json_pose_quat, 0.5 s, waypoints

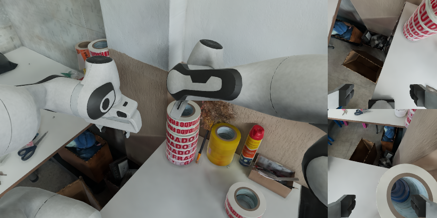R 476 93 346, 4 28 -96, 99 -14 0, 78. L 323 295 318, -1 0 -100, -2 -100 0, 78. Camera -126 -6 873, 73 19 -66, 26 -97 0
{"right": {"position": [0.476, 0.093, 0.346], "rotation": [0.096, -0.746, -0.650, -0.108], "gripper": 0.078}, "left": {"position": [0.323, 0.295, 0.318], "rotation": [0.002, -1.000, 0.008, 0.005], "gripper": 0.078}}

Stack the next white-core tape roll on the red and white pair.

{"right": {"position": [0.477, 0.090, 0.273], "rotation": [0.097, -0.745, -0.651, -0.111]}}
